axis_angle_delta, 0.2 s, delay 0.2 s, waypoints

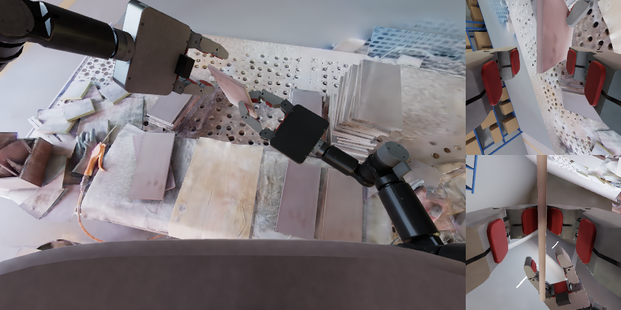R 565 -27 220, 61 79 4, -72 58 -38, 11. L 558 52 342, 56 -49 -67, -50 45 -74, 77. Base. Camera 79 -3 759, 47 1 -88, 0 -100 -1

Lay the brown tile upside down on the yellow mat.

right position: -4.1 -4.5 -0.4; rotation: 0.28 0.94 0.20 17.1; gripper: 1.0
left position: -0.7 5.0 1.6; rotation: -0.07 0.65 0.76 0.6; gripper: 7.6
base: 0.0 0.0 0.0
